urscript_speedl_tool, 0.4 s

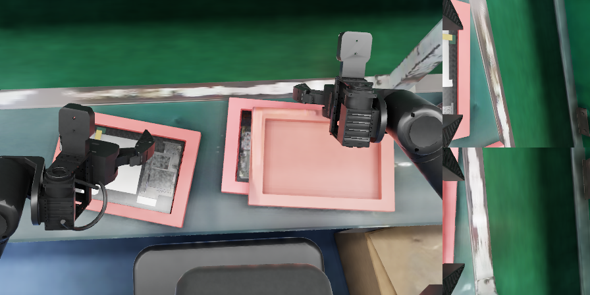R 225 927 298, 2 90 44, 100 0 -5, 108. L -198 890 210, 12 80 59, 98 -1 -19, 108. Camera 1034, 0 98 19, 100 0 0

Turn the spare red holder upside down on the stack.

speedl(in_tool([-0.065, -0.003, 0.176, -0.01, -0.20, 0.01]), a=5) # right
rq_move(0) # right
speedl(in_tool([0.021, -0.027, 0.259, 0.00, -0.58, 0.00]), a=5) # left
rq_move(0) # left
